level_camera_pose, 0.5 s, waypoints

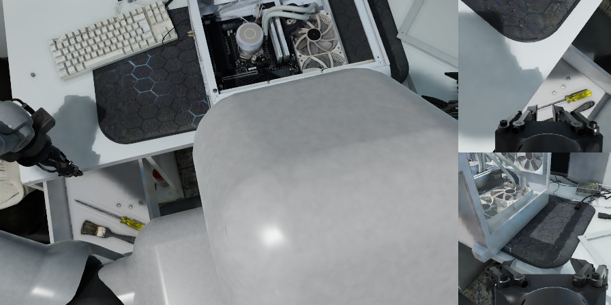R 518 924 417, -55 59 59, 73 -1 69, 89. L -391 1003 214, 14 99 -6, 76 -15 -63, 26. Camera 1056, 0 97 25, 100 0 0
R629731354445559559573499569089 L402751304514599494576485437026

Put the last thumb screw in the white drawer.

L379747341513599509589492455026
